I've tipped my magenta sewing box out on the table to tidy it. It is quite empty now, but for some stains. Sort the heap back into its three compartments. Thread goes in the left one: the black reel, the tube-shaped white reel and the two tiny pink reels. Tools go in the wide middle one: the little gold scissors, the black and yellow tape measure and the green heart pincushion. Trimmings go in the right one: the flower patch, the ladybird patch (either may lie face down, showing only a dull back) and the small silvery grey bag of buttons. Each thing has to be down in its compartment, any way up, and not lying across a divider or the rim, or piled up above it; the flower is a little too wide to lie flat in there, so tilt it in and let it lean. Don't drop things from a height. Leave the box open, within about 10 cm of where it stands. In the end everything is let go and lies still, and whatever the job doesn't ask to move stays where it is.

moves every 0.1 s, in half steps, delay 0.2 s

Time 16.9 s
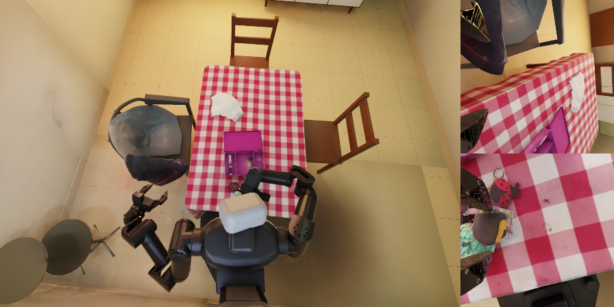C571 R528832293499600500464499407059e595746293 L400790303531558575593499462093e434771194

hold
hold
R500500500500500500469
R500500500500500500469
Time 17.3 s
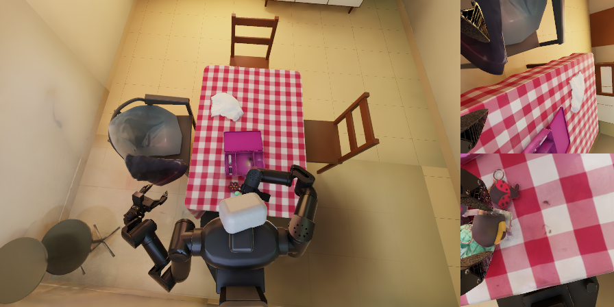C571 R528832294499600500464500407059e595746293 L400790303531558575593499462093e434771194

R500500500500500500476
R500498500500500500481e500476514
R500480502500500500481e501460522
R505462505502498498481
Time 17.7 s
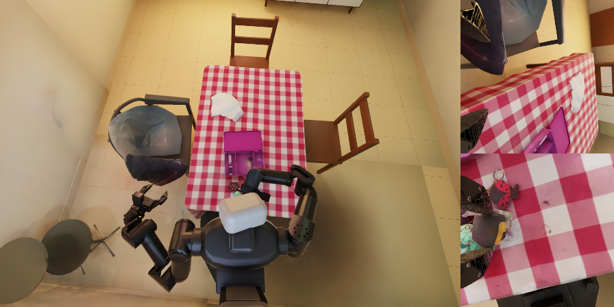C571 R528832293499600499464499407047e596744294 L400790303531558575593499462093e434771194

R500452516
R500448524
R501468520
R500490510
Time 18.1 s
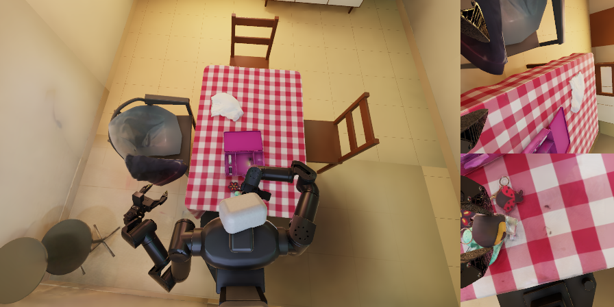C571 R528823295500600499465499406047e596738298 L400790303531558575593499462093e434771194

hold
hold
R502494526500520500490
R504488554500540500490
R509484588500558500490
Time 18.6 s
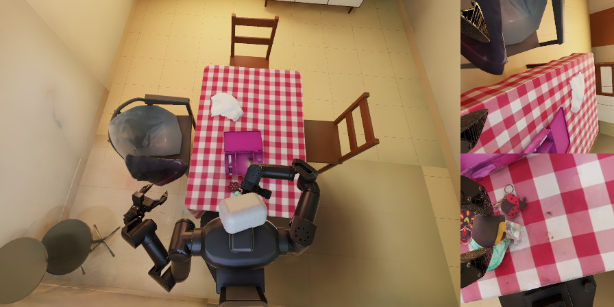C571 R528821298500600499460499408047e596734299 L400790303531558575593499462093e434771194

R509482602500568500490
R511484616502574500490
R512488618502574500490
R512496622500572500490
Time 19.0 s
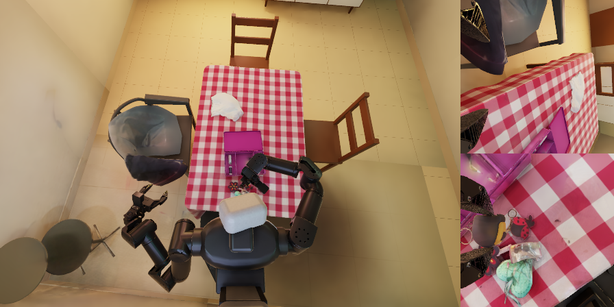C571 R529818317500600499423499436047e598731299 L400790303531558575593499462093e434771194

R509502626500572500490
R507504626502566500490e459518512
R508506622502558500490e446518514
R501534585498532502490
